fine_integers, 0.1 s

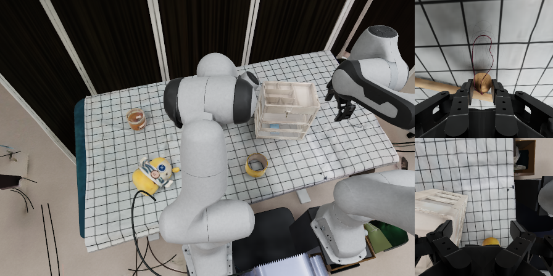R 324 -259 304, -2 1 -100, -100 3 2, 85. L 506 164 38, 0 54 -84, -100 -1 -1, 26. Camera -188 284 1106, 50 -9 -86, -17 -99 0
32411,-25889,30357,21836,-22499,-323,8494,50564,16386,3808,-19119,18851,5532,2579

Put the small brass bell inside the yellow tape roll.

32408,-25891,30354,21836,-22498,-324,8493,46956,15793,8328,-19034,20129,4943,11
